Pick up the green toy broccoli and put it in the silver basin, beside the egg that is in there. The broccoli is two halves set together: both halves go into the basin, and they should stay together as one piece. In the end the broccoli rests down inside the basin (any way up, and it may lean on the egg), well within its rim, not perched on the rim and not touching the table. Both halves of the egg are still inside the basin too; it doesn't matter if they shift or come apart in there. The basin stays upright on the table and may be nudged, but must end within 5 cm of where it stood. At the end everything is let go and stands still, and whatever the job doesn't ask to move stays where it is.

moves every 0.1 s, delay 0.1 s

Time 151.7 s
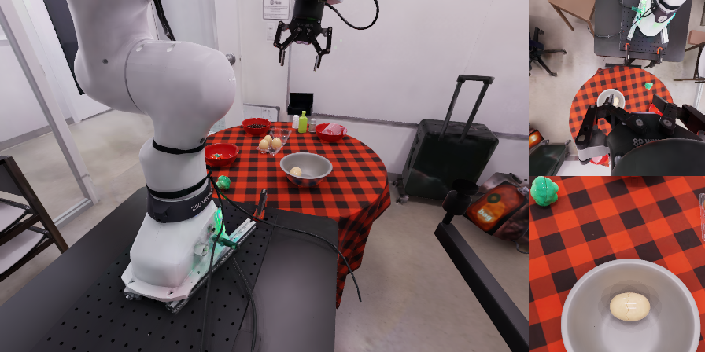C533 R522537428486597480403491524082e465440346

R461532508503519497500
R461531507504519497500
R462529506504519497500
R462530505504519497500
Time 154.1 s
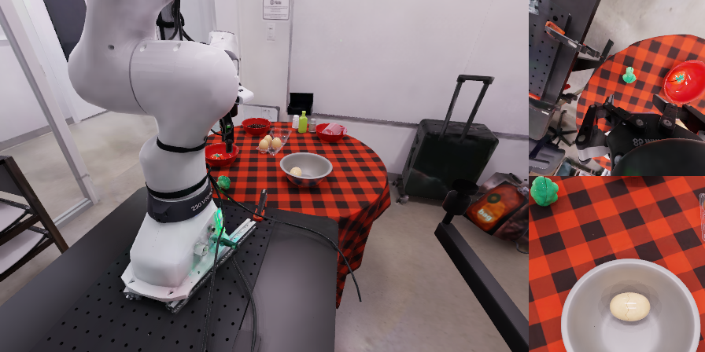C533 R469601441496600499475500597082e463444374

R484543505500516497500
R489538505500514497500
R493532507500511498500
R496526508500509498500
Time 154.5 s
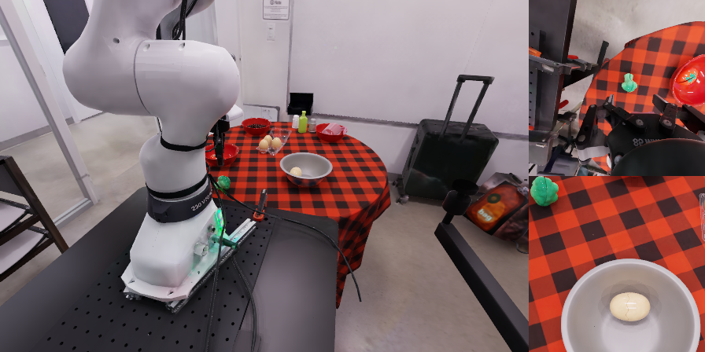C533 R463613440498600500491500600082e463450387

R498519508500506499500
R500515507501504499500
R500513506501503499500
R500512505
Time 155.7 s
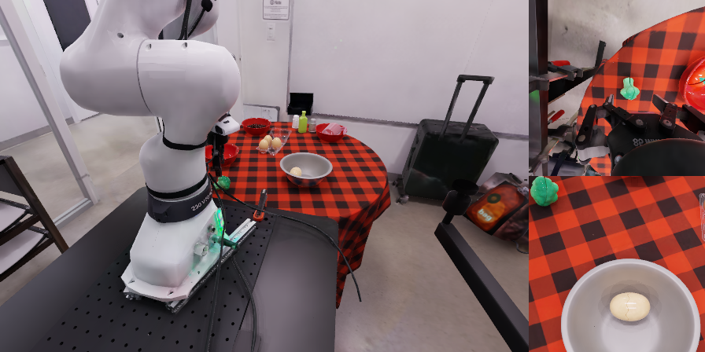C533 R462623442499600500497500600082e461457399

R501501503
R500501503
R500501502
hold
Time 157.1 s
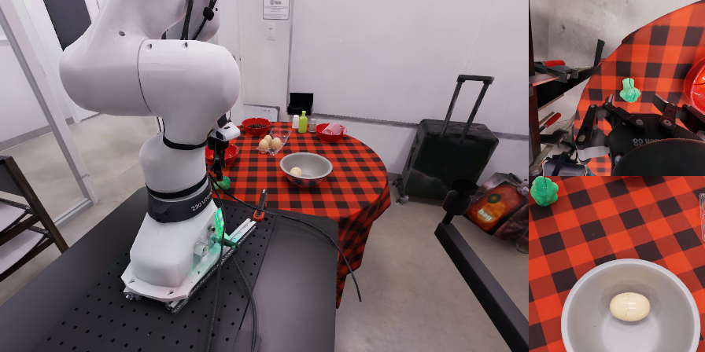C533 R462629442500600501498499600082e460462404

R502516502
R502511501
R502509501
R502509501
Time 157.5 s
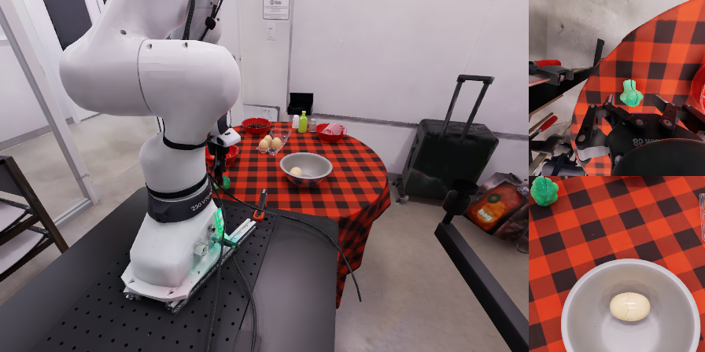C533 R462633442500600501498499600082e460466408

R502509501
R502510501
R502507501
R502505501
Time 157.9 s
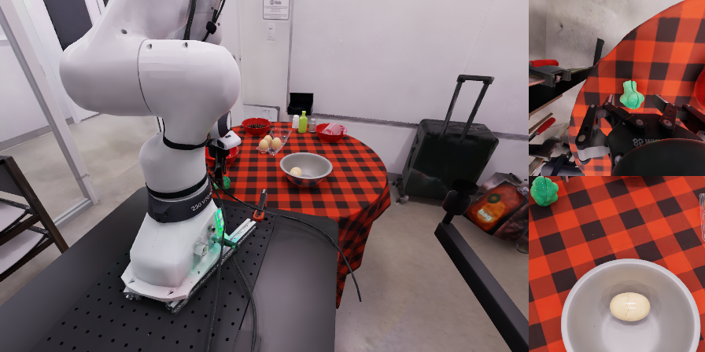C533 R462636442500600501498499600082e460468410

R502502500
hold
hold
hold
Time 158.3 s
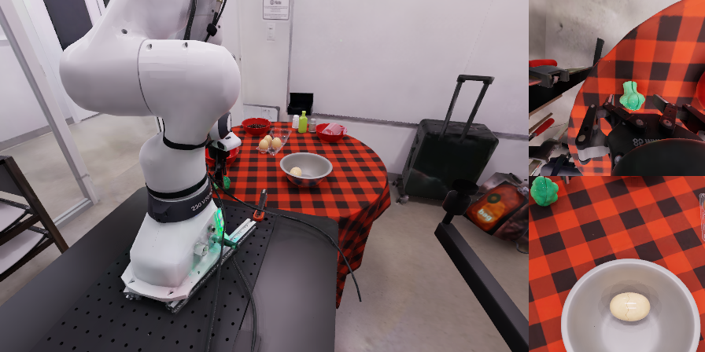C533 R463637442500600501498499600082e460469411

hold
hold
hold
hold
R497500500500499501460
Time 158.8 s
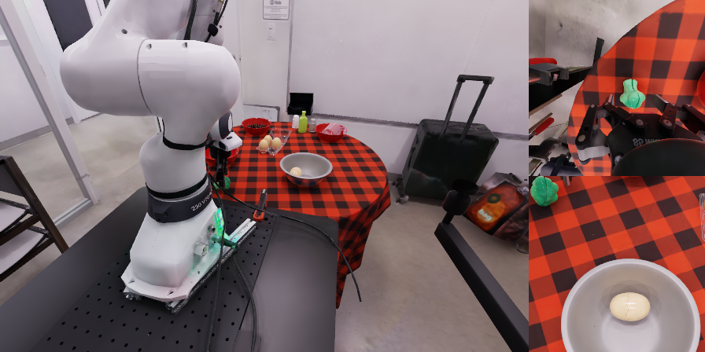C533 R464637442500600501498499600082e461469411

R497500500500500501460
R498500500500500500460
R499500500500500500460
R499500500500500500460
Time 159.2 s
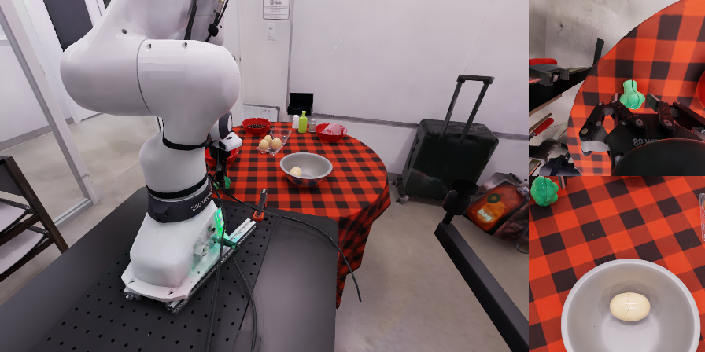C533 R463637442499600501498499600058e461469411

R499500500500500500460
R499500500500500500460
R499500500500500500460
hold
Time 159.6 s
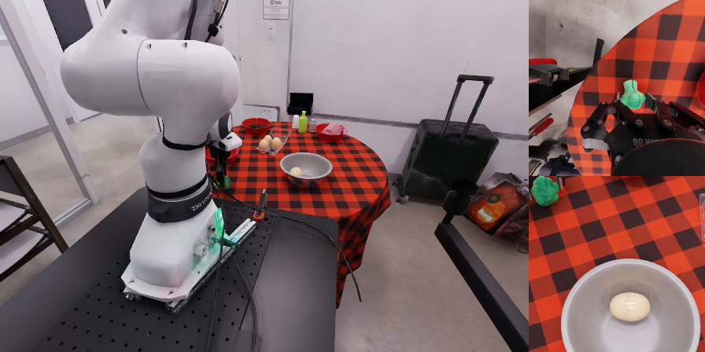C533 R463636443499600501498499600053e461469411

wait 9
R501487500
R501474500
R504453500
R506434498499501500490
R521427497
R535426496499501500490
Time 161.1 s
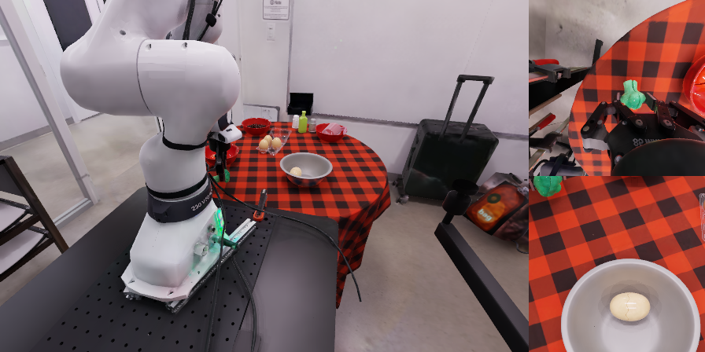C533 R463628445499600502498498600053e462463405

R547442494
R553458493499502500490
R550473493
R548483495
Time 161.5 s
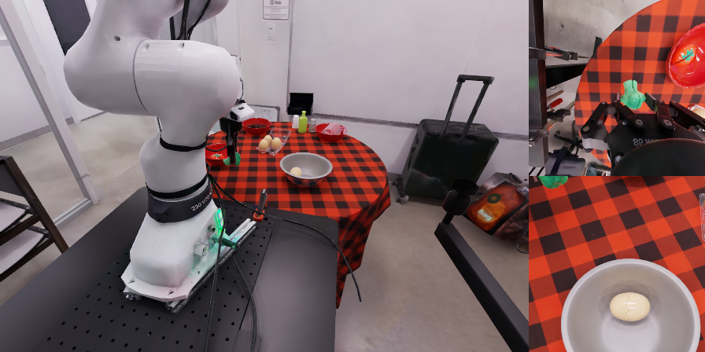C533 R476613447499600502500498600053e466452391

R547488498498501500490
R547490501
R548491504
R550493505498501500490
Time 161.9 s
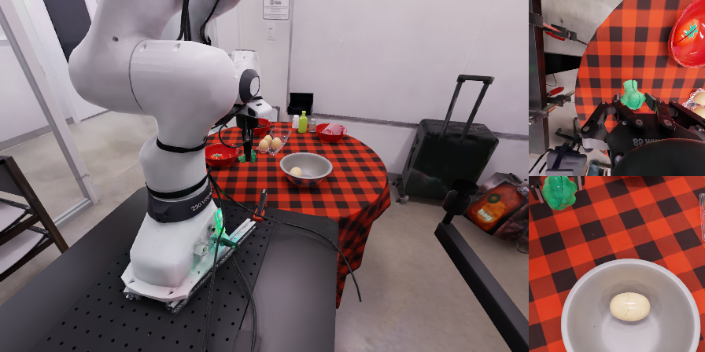C533 R489610447500600502502498600053e471451388

R549495505
R550498506
R551501507498501501490
R550503507
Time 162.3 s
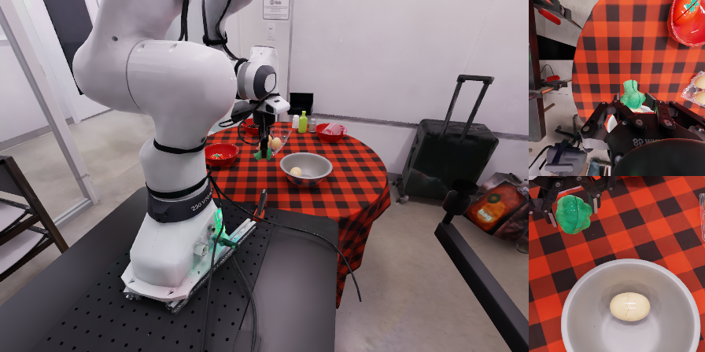C533 R503608449500600502503498600053e475451387

R551505507
R551506507498501500490
R550506507
R551506507497501501490
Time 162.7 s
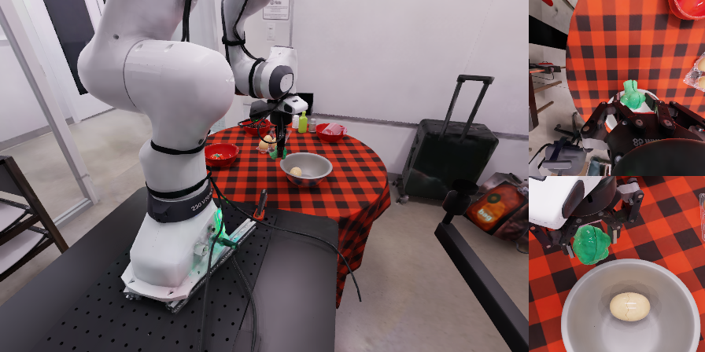C533 R517609451500600503504497600053e481454389

R551507507497501501490
R551507507
R537506504
R533506504
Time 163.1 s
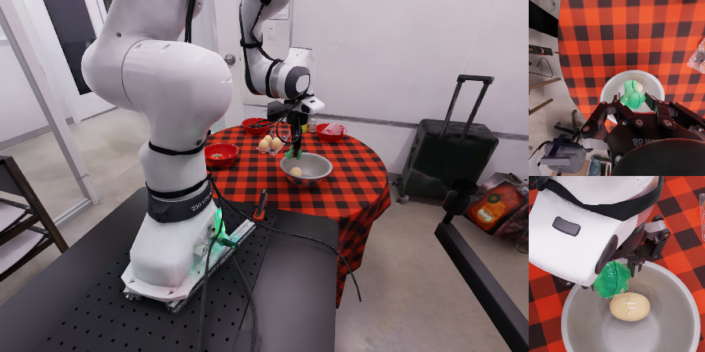C533 R531610453500600502506498600053e486457392

R530505503498501501490
R529504503
R528504502
R523503500
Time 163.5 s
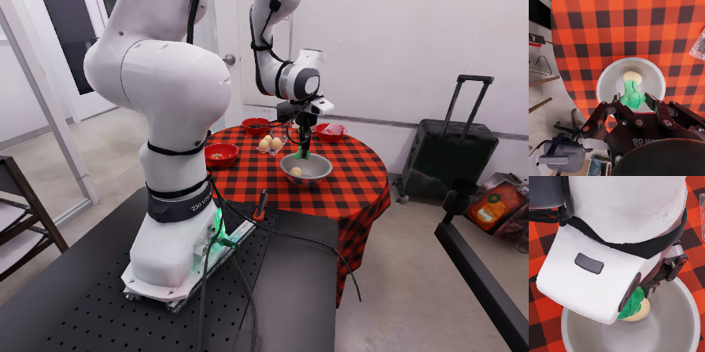C533 R538611454500600502506498600053e489460393

R520503499
R517503499
R516502499
R516502498
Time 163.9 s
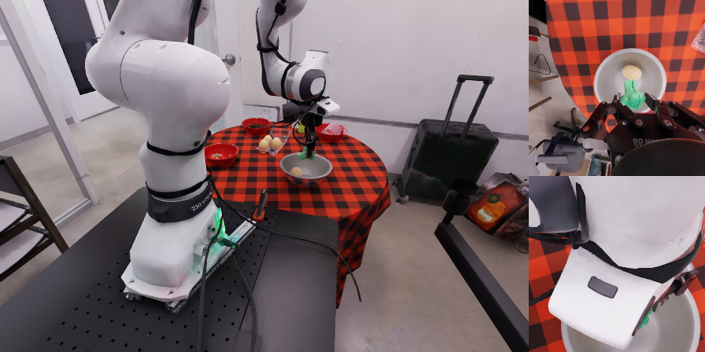C533 R542612455500600502507498600053e491462394

R517502498
R517502498
R514501497
R511501497
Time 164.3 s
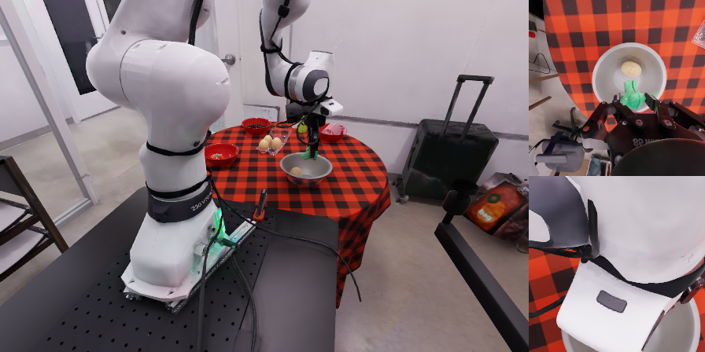C533 R545613456500600502507498600053e493463395

R508501496
R507500496
R507500496
R507499496
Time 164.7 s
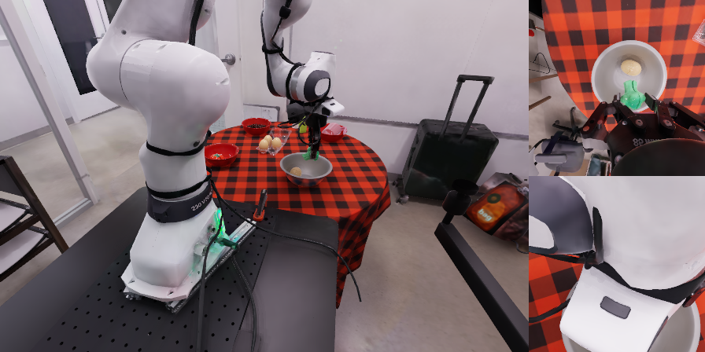C533 R546613456500600502507498600053e493464395

R506499497
R504500498
R502501499
hold
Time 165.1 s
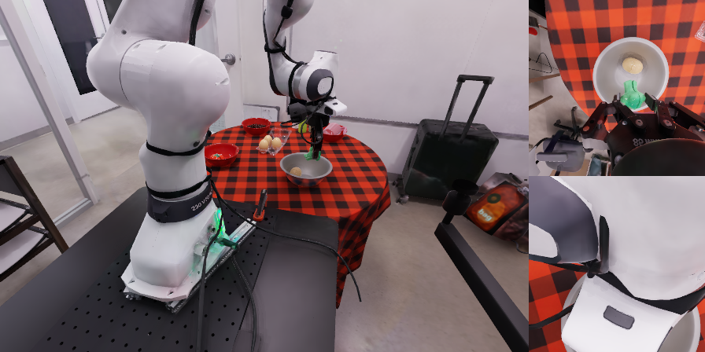C533 R548613455500600500507500600053e494464395

hold
hold
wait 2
R500514500
R500529500
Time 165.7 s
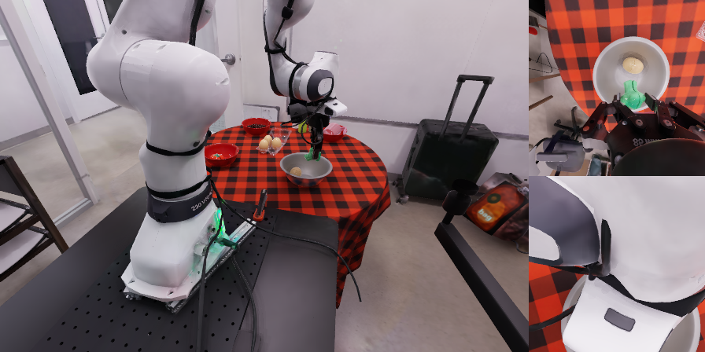C533 R548613455499600500507500600053e494465396

R501533500
R502538502
R503536504
R503532506
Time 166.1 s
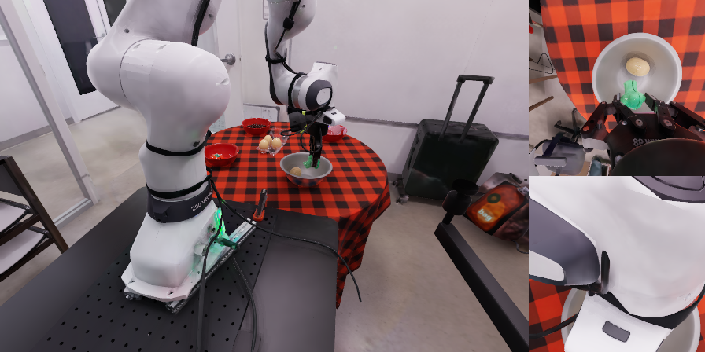C533 R547622453499600498506502600053e496469399

R502523507
R502519507503500499490
R501515507503500499490
R501514506503500499490
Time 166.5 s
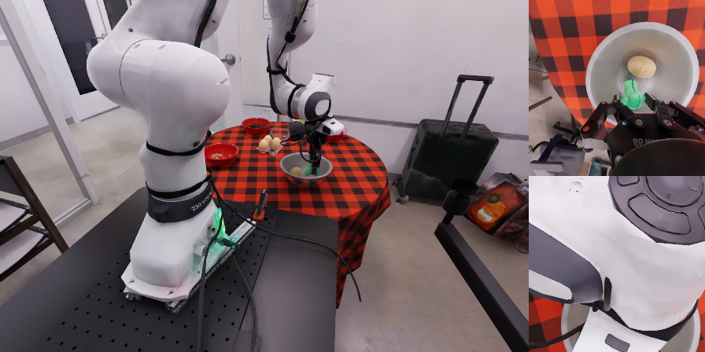C533 R548629453499600498506502600053e498474403

R500513506
R500511506
R500510506
R500510506
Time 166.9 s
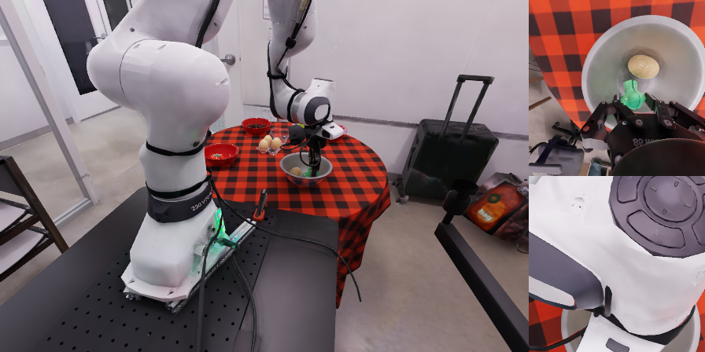C533 R548632453499600498506502600053e499477404

R500510505
R500508505
R500505505
R500503505
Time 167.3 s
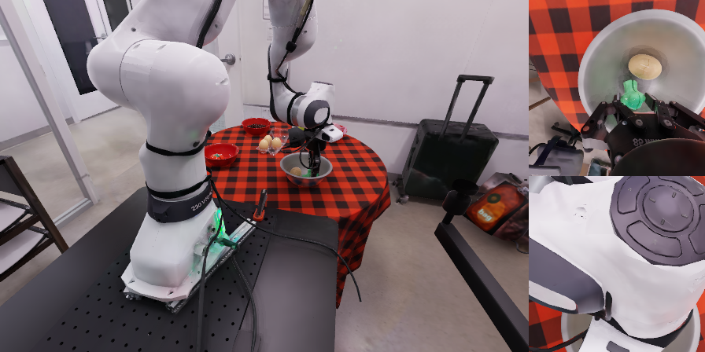C533 R548635453499600498506502600053e500478405

R500501506
R499501505
R499501504
R499501502
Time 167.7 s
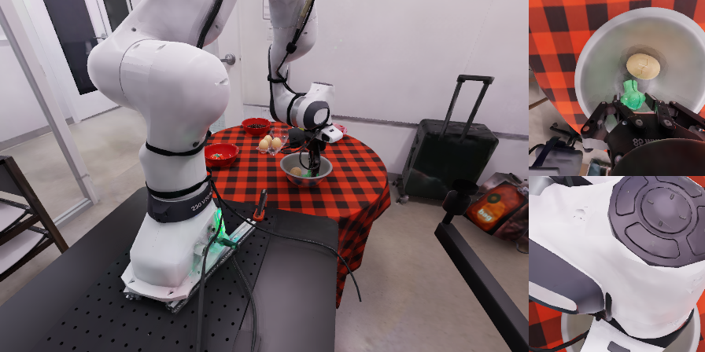C533 R548635454500600500506500600053e501479405

hold
hold
hold
hold
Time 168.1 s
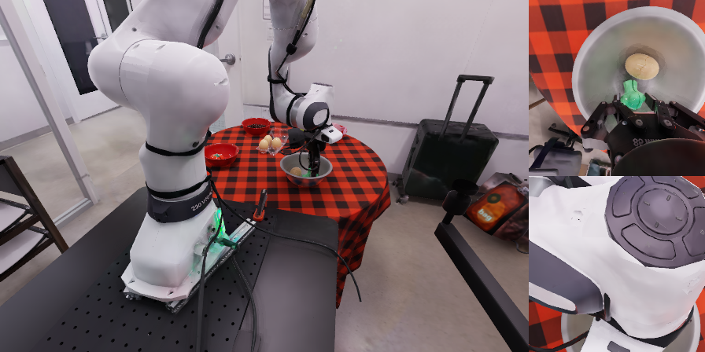C533 R548636455500600501506499600053e501479405

R499499499500500500514
R499499499500500500513
R499499499500500500513
R499499499500500500508
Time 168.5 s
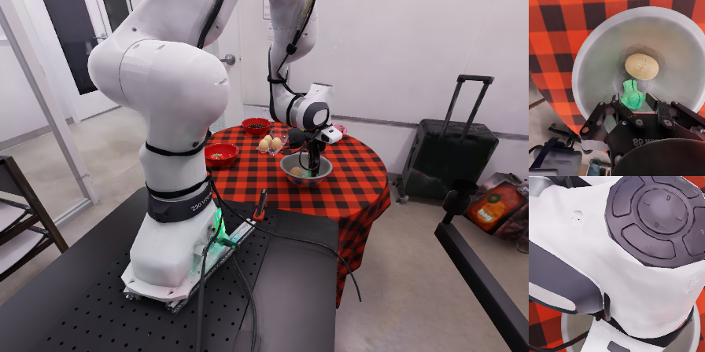C533 R548636455500600501506499600062e501479405

hold
hold
hold
hold
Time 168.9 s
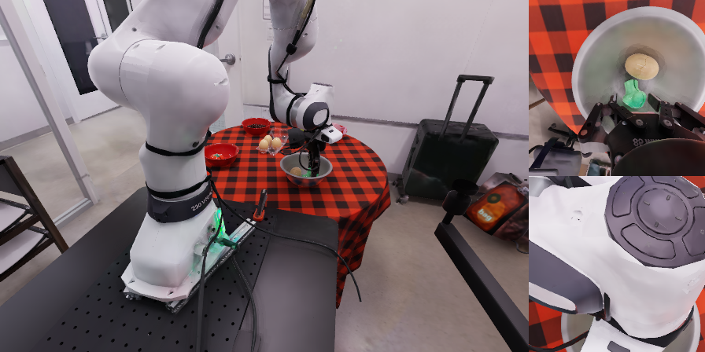C533 R548636455500600501506499600067e501479405

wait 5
R500489499
R500480499
R500464499
R499452498
R497439495
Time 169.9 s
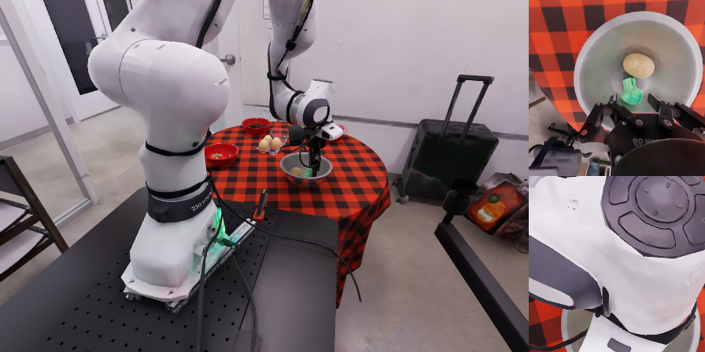C533 R548631456501600502506498600067e500476403

R497431493
R496430491497500501500
R495433491497500501500
R495454491497500501500
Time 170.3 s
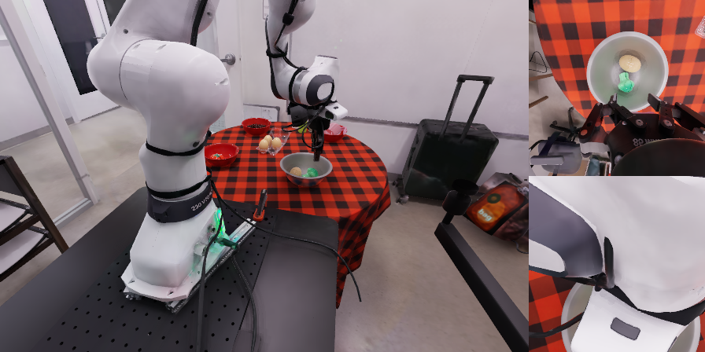C533 R549613457500600503507497600067e495465396

R495474490497500500500
R497490490497500500500
R498499491496500500500
R500500493496500500500
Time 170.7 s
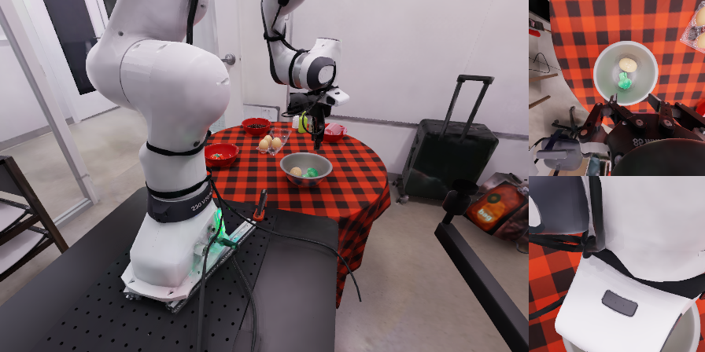C533 R548604456499600504507496600067e491459391

R501499495497500500500
R502498497
R502498498
R502498500
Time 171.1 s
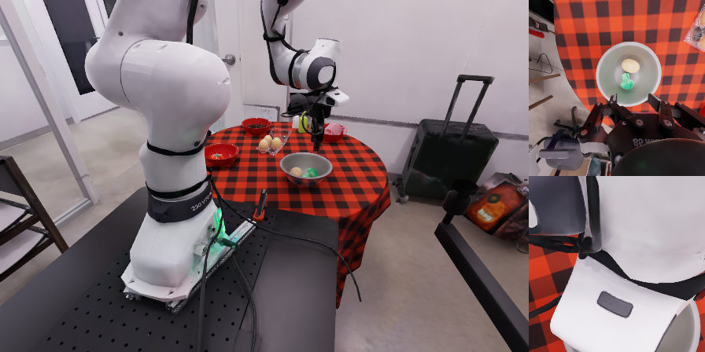C533 R547605455499600502506498600067e490459392

R502498501
R501498502
R501499502
hold
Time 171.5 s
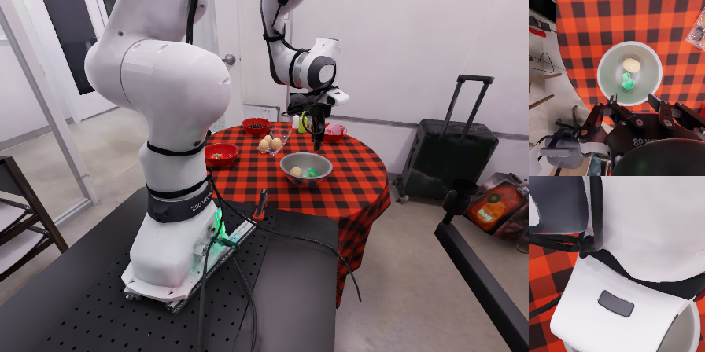C533 R548604454499600501506499600067e490459392

hold
hold
hold
hold
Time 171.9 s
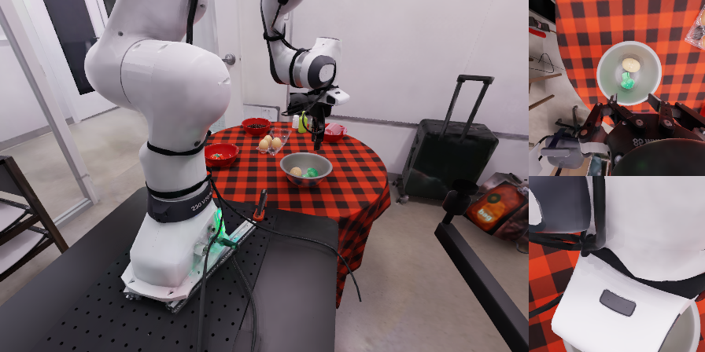C533 R548604455499600501507499600067e490459392

hold
hold
hold
hold
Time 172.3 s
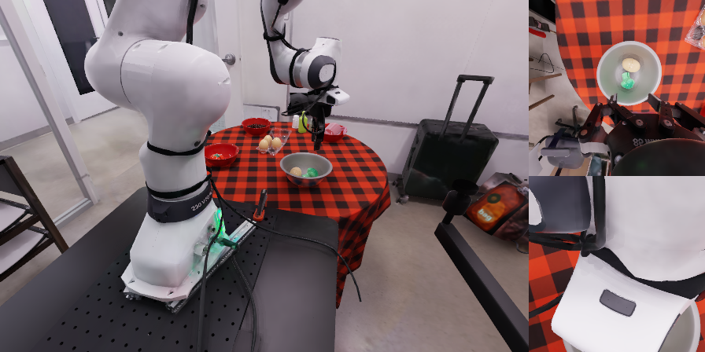C533 R548604455499600501507499600067e490459392

hold
hold
hold
hold
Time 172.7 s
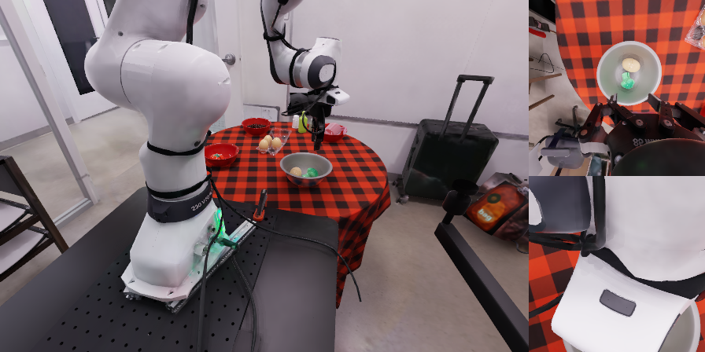C533 R548604455499600501507499600067e490459392

hold
hold
hold
hold
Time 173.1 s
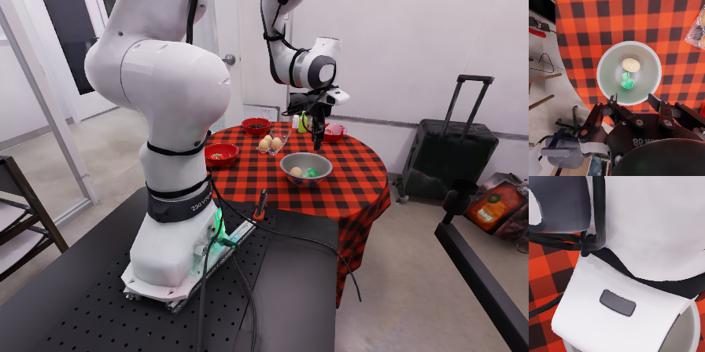C533 R548604455499600501507499600067e490459392

done
